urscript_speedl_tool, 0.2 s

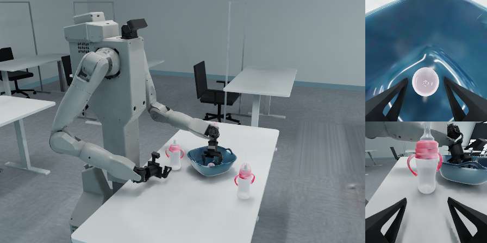R -106 900 1697, 58 18 79, 81 0 -59, 89. L 169 922 1741, -11 77 -63, -98 0 18, 79. Camera 951, 0 34 94, 100 0 0

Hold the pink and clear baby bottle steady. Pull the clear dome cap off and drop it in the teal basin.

speedl(in_tool([0.000, 0.000, 0.000, 0.00, 0.00, 0.00]), a=5) # right
rq_move(0) # right
speedl(in_tool([0.127, 0.000, -0.130, -0.01, 0.00, -0.01]), a=5) # left
rq_move(27) # left
